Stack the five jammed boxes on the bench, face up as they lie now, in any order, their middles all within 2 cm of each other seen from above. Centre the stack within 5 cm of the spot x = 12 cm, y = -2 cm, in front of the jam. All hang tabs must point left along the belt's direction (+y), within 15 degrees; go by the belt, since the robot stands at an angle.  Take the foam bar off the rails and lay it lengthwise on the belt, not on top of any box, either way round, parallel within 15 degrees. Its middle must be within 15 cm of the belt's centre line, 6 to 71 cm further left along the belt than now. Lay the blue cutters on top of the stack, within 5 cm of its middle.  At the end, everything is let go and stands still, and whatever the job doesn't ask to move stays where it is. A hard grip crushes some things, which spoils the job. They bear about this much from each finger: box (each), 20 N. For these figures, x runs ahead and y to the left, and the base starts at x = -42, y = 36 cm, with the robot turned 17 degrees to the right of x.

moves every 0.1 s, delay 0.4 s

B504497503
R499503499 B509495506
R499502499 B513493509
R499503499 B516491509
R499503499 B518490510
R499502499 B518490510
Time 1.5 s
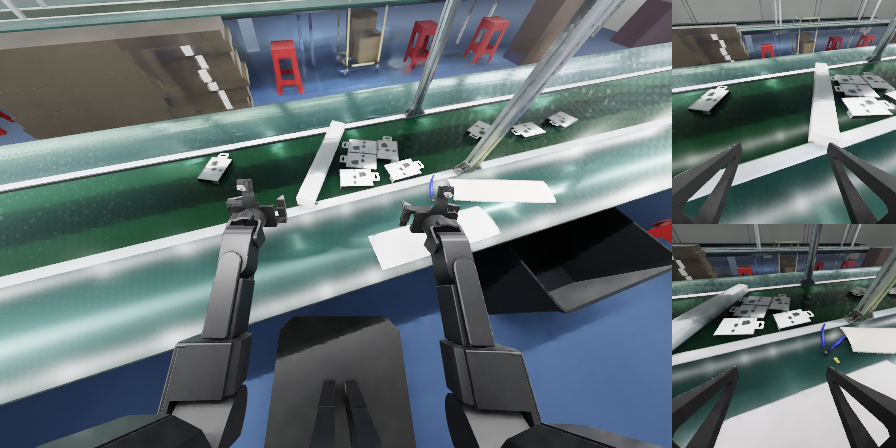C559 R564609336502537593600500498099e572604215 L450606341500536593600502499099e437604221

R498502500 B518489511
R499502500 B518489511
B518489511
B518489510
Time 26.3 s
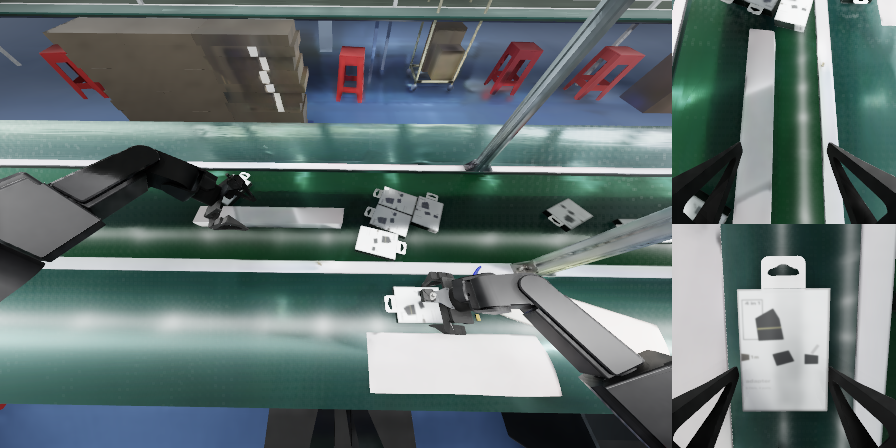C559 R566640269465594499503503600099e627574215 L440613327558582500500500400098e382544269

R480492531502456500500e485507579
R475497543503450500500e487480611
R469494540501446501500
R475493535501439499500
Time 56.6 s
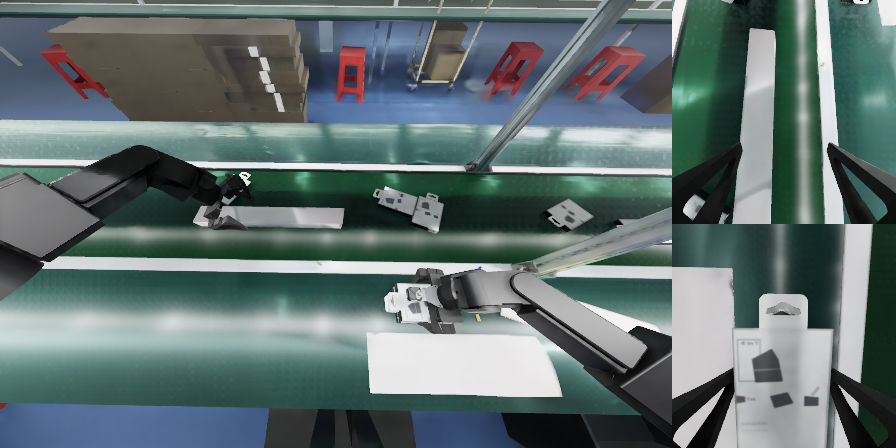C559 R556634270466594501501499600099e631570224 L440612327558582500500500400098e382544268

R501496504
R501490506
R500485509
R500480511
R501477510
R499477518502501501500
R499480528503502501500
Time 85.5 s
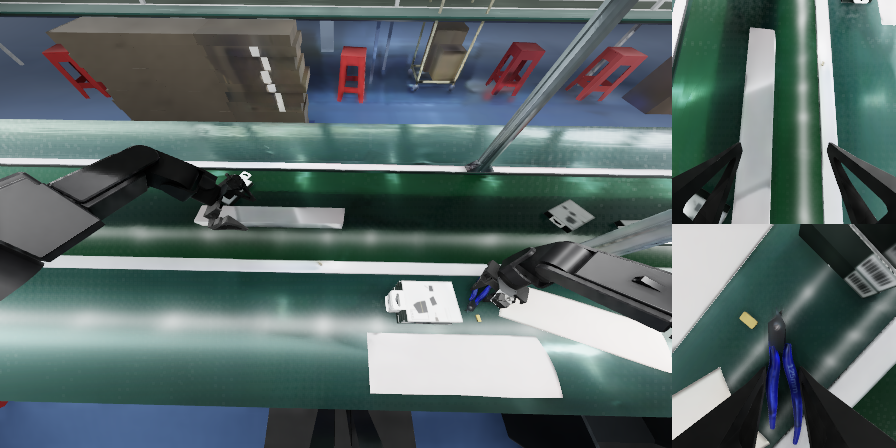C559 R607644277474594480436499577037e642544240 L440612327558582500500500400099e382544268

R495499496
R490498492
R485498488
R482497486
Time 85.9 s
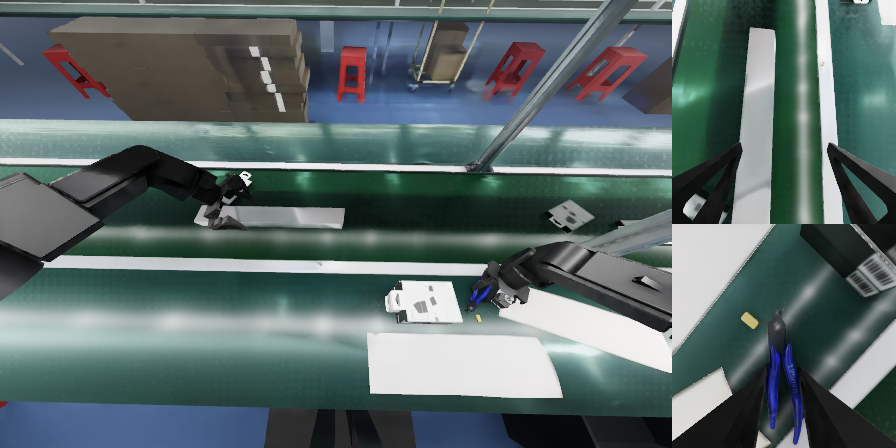C559 R607644276474594480437499577036e642544240 L440612327558582500500500400099e382544268

R482496487
R483492489
R485488493
R489476500
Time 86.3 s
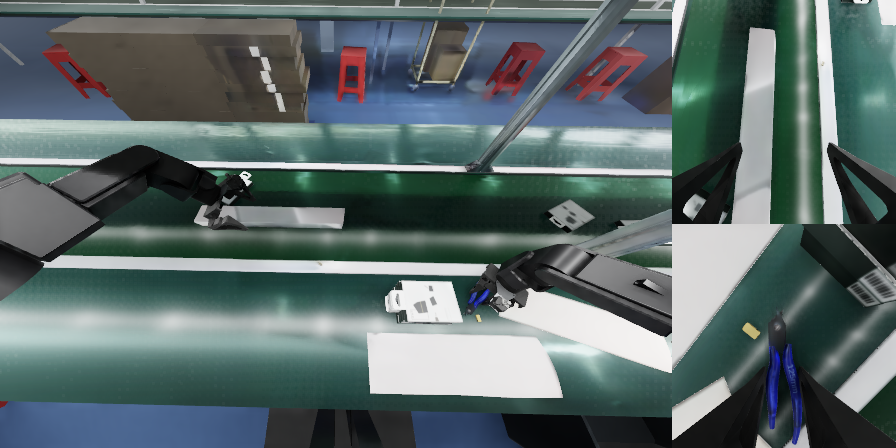C559 R605644274475595480437500578036e642545239 L440612327558582500500500400099e382544268

R495465503
R502455505503499500500
R501452505503499500500
R498452506503499500500
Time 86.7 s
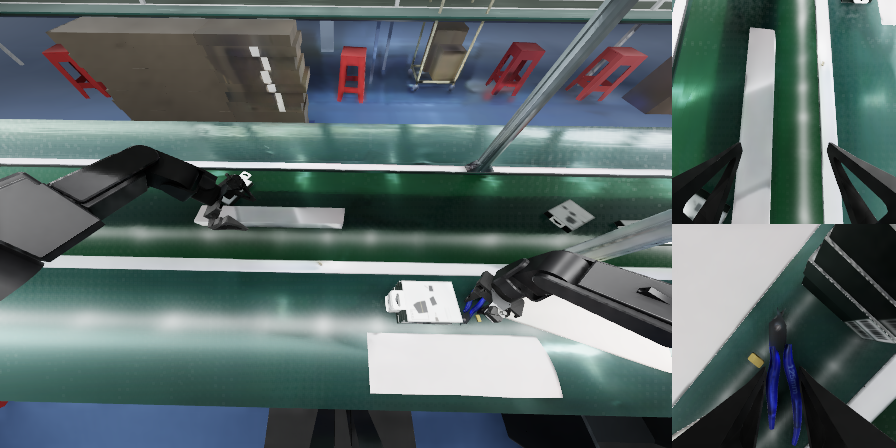C559 R599642268474594477437501578036e643544237 L440612327558582500500500400099e382544268

R497453507503499500500
R486461509504504500500
R476468512505510500500
R455482511505518500500
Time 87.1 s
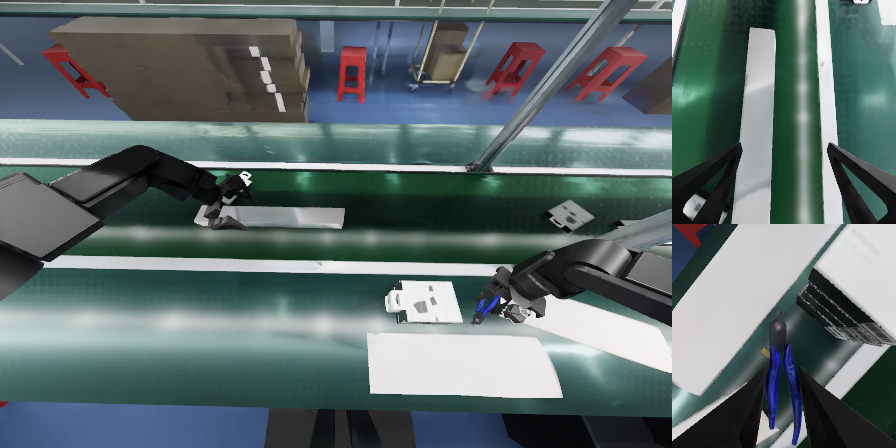C559 R599627267473594477438501578036e646535235 L440612327558582500500500400099e382544268

R439495504502525501500
R430502507503529503500e491537504
R437501503500530500500e490529508
R446500494499521500500
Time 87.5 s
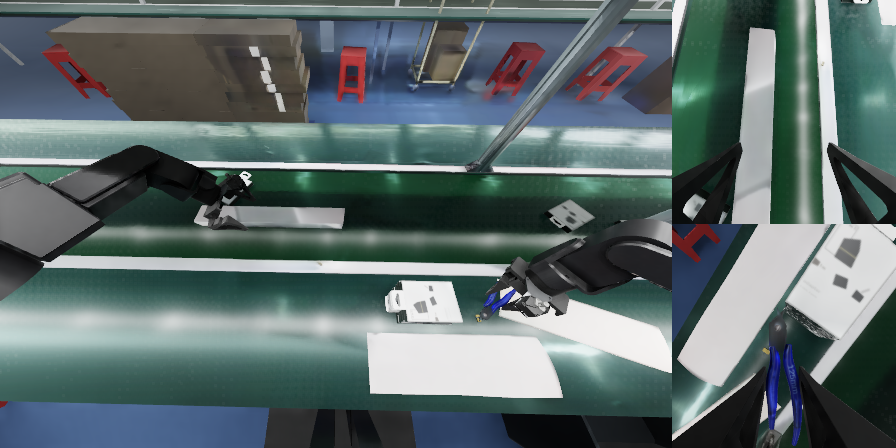C559 R593613268473595482449502586036e647531232 L440612327558582500500500400099e382544268

R445496498502515505500
R467502497501508504500
R482510494500502502500
R494512498
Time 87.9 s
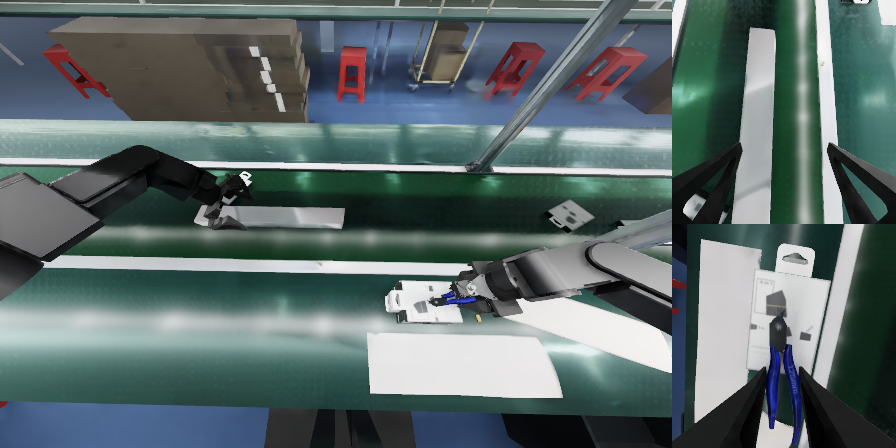C559 R569615270470595497491500600036e643545231 L440612327558582500500500400099e382544268

R496510499
R500507501
R501504502
R500502501
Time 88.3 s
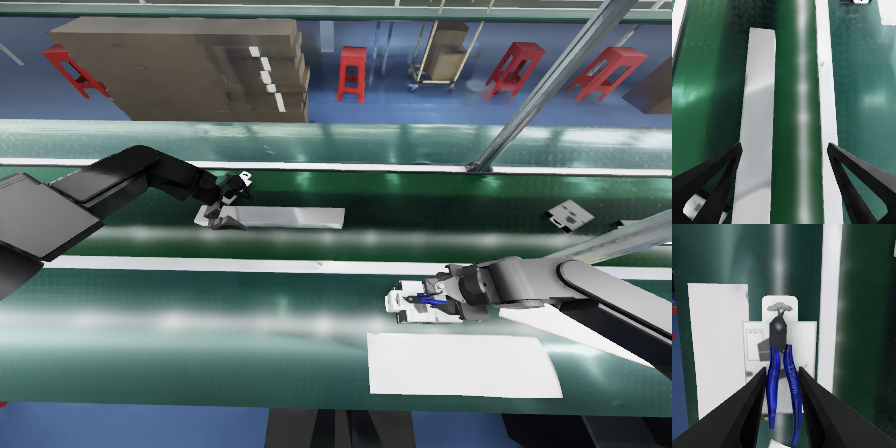C559 R558616270467594502502498600036e639555231 L440612327558582500500500400099e382544268

R500502501
R499502501
R500502501
R500502502
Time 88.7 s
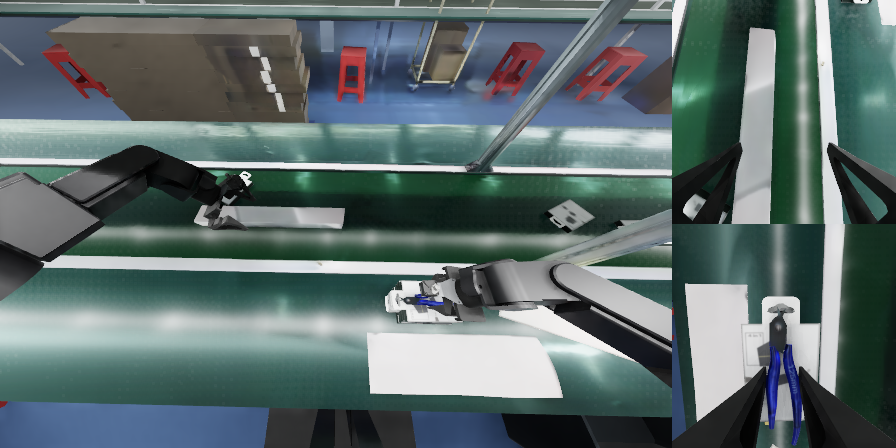C559 R558618270467594502502498600036e639557231 L440612327558582500500500400099e382544268

hold
hold
hold
hold
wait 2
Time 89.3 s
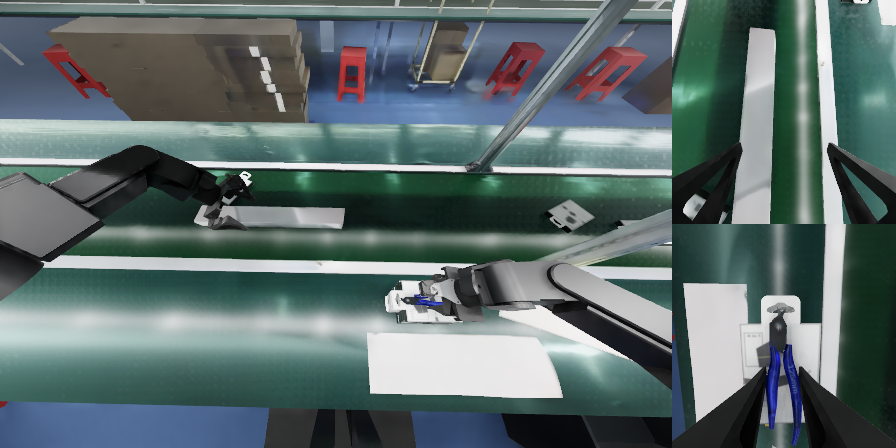C559 R558619270467594502502499600036e638557231 L440612327558582500500500400099e382544268

hold
R500500500
R500501500
R500502500
R500502500
R500501500500500500540
R500501500500500500540
R500500500500500500536
R500500500499500500516
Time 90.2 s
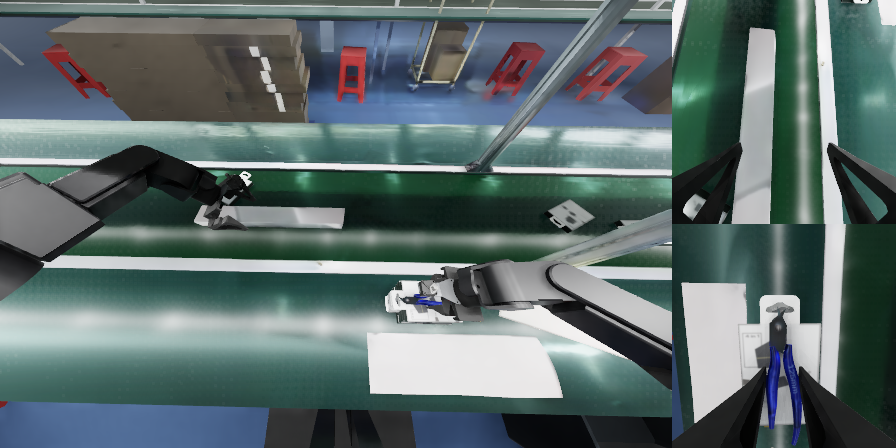C559 R558619270467594502502498600036e638557231 L440612327558582500500500400099e382544268

R500500500499500500506
hold
hold
hold
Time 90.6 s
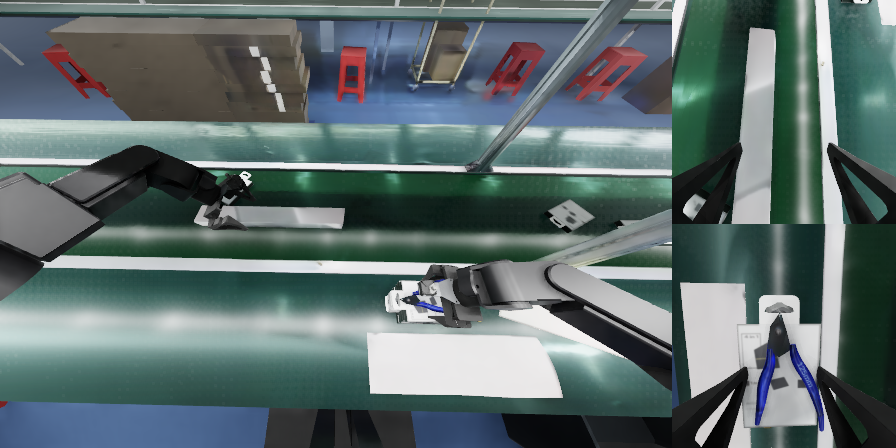C559 R557619270467594502502498600080e638557231 L440612327558582500500500400099e382544268

R500495500
R500491500
R500480501
R500470503
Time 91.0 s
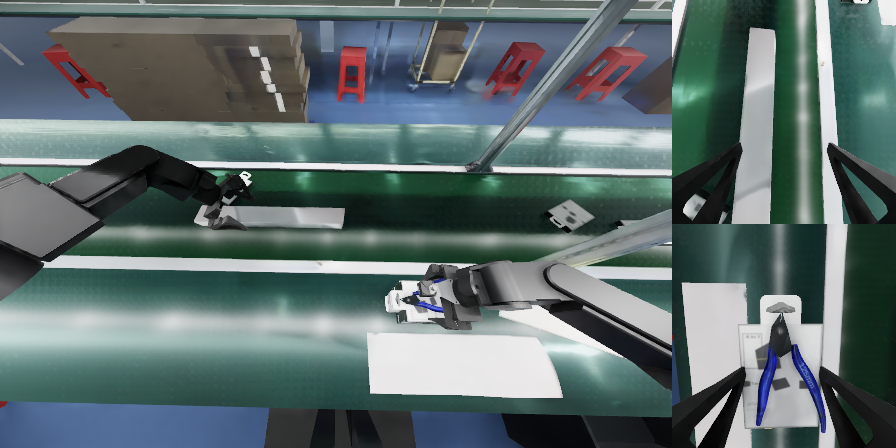C559 R557620270467594502502499600083e638558231 L440612327558582500500500400099e382544268

R503460504504498501500
R507456504504498502500
R515461505504499504500
R521469506505499505500
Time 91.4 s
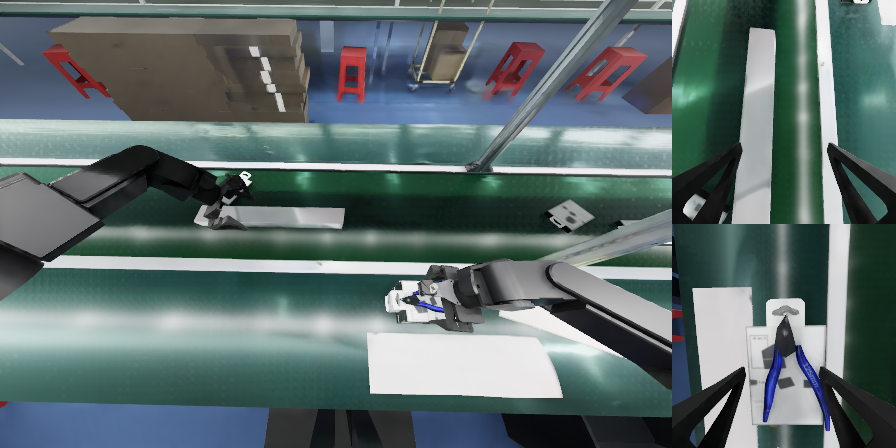C559 R557617268466594498503503600083e639556231 L440612327558582500500500400099e382544268

R526482502503500505500
R526492496500500505500
R522499497500500502500
R519501502
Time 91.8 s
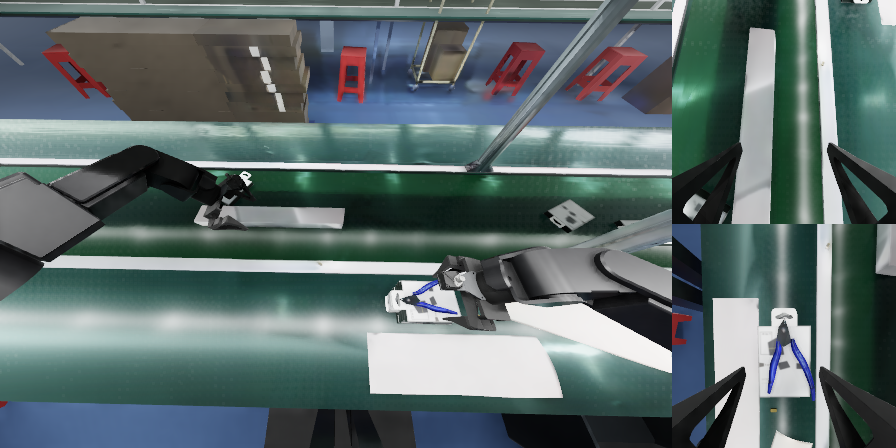C559 R559604270460592501502500600083e643545231 L440612327558582500500500400099e382544268

R510501501
R506501499
R505500500
R505500500
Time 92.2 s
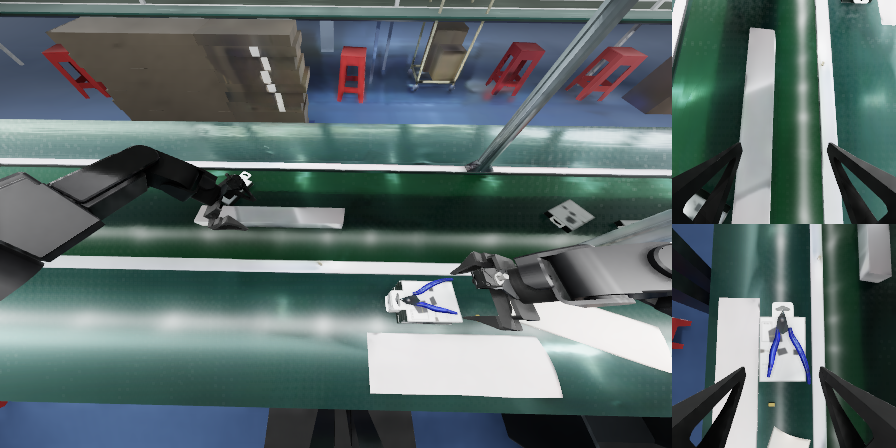C559 R566600269452588502502499600083e647531228 L440612327558582500500500400099e382544268

R505499500
R505499500
R504499500
hold
hold
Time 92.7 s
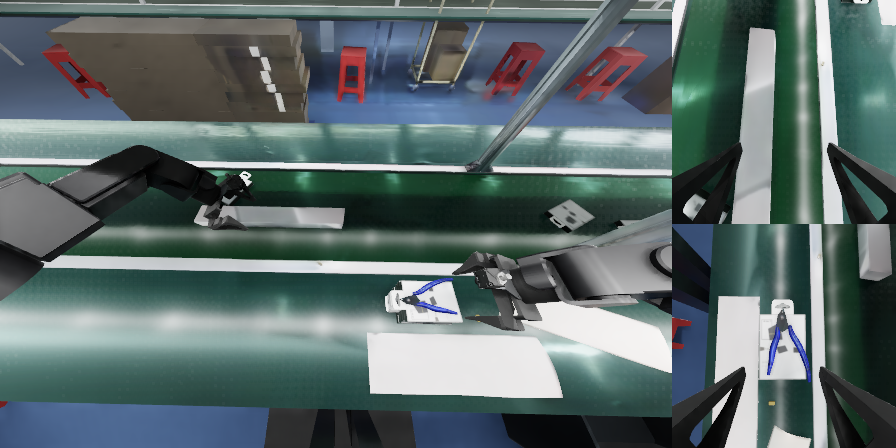C559 R567600269452588502502499600083e647530228 L440612327558582500500500400099e382544268

hold
hold
hold
hold
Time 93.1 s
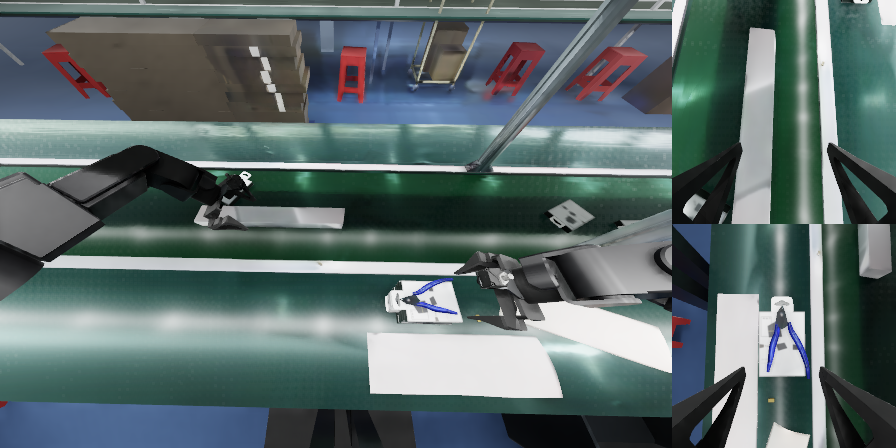C559 R568600269453588502502499600083e647529227 L440612327558582500500500400099e382544268

hold
hold
hold
hold
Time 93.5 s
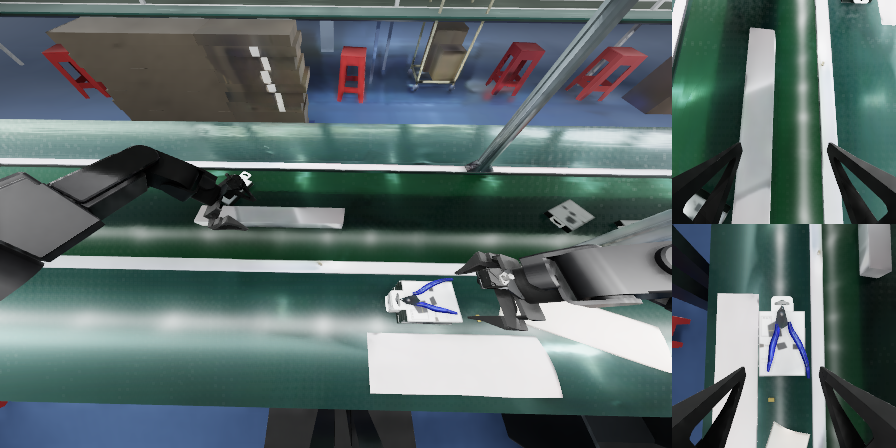C559 R568600269453589502502499600083e648528227 L440612327558582500500500400099e382544268

hold
hold
hold
hold
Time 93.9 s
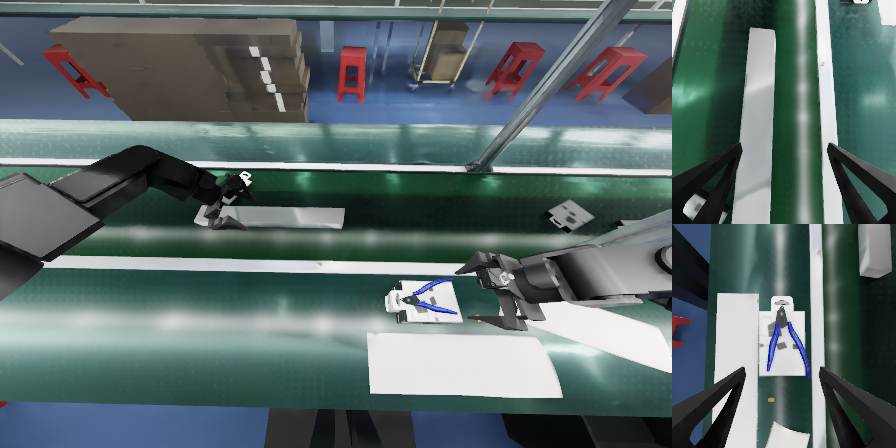C559 R568600269454589502502499600083e648528227 L440612327558582500500500400099e382544268

done
